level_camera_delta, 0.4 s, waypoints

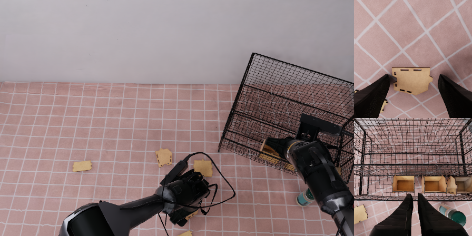R 297 752 312, 17 88 43, 93 0 -38, 9. L 39 926 202, 1 100 0, 66 -1 75, 74. Camera 939, 0 88 47, 100 -1 0

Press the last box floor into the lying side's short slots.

R500500499500500500499 L496474486500537502477
